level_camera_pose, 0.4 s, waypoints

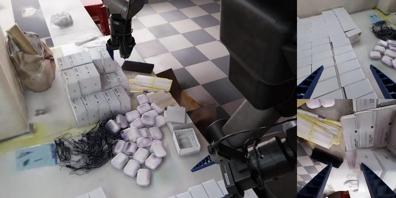R -129 695 1076, -7 97 22, -96 0 -30, 66. L 131 636 373, -81 58 -4, -4 1 100, 101. Camera 871, 0 67 75, 100 0 0
R468674519493597522404500470066 L533659343419558496496501600101

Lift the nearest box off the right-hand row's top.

R470674523493597522404500470066
